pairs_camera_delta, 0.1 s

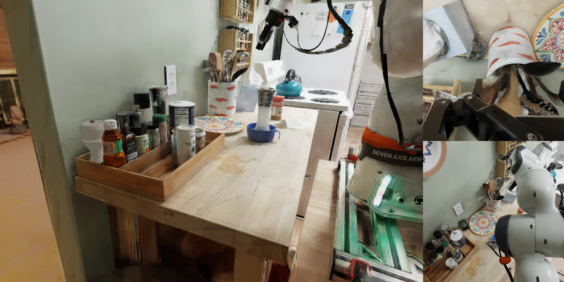R 219 -421 1123, -41 80 43, -32 32 -89, 88. Camera 310, 3 -94 -35

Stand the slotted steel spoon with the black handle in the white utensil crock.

position x=-1 y=+0 z=-2 rotation rx=+0.0 ry=-0.2 rz=+0.4 grip=-1
